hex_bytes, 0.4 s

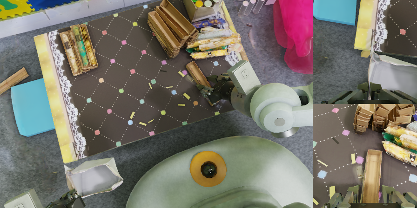R 131 825 274, -36 82 44, 79 1 62, 35. L -200 748 -24, -7 94 33, 90 -8 43, 5. Camera 844, 0 97 25, 100 0 0

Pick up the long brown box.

80D7F37F36E6810974B44800800800800800800FB6
